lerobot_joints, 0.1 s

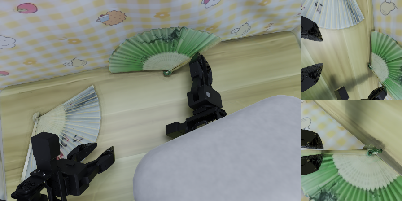R joints -24 -30 92 -91 126 72 69, 422 -126 108, 96 -13 -24, 27 67 69, 10. L joints 51 27 23 -153 50 64 -7, 215 177 109, 45 -50 -74, -36 -86 36, 49. Camera 137 63 889, 23 -4 -97, -17 -99 0
{"right_j1.pos": -23.8, "right_j2.pos": -29.8, "right_j3.pos": 92.3, "right_j4.pos": -91.1, "right_j5.pos": 126.4, "right_j6.pos": 71.9, "right_j7.pos": 68.7, "right_grip.pos": 11, "left_j1.pos": 50.8, "left_j2.pos": 26.9, "left_j3.pos": 22.9, "left_j4.pos": -153.0, "left_j5.pos": 49.6, "left_j6.pos": 63.7, "left_j7.pos": -7.5, "left_grip.pos": 53}

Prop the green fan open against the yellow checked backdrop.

{"right_j1.pos": -20.8, "right_j2.pos": -27.9, "right_j3.pos": 88.7, "right_j4.pos": -86.8, "right_j5.pos": 126.8, "right_j6.pos": 72.4, "right_j7.pos": 63.1, "right_grip.pos": 0, "left_j1.pos": 50.8, "left_j2.pos": 26.9, "left_j3.pos": 22.9, "left_j4.pos": -153.0, "left_j5.pos": 49.6, "left_j6.pos": 63.6, "left_j7.pos": -7.5, "left_grip.pos": 54}
